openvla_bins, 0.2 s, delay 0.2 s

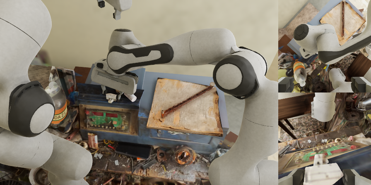R -119 7 1090, -20 87 44, -92 -33 22, 51. L -93 -255 765, 0 69 72, 58 58 -56, 78. Camera 1090, 0 -69 -72

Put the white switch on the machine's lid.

128 128 129 128 128 128 154 128 128 128 128 128 128 255
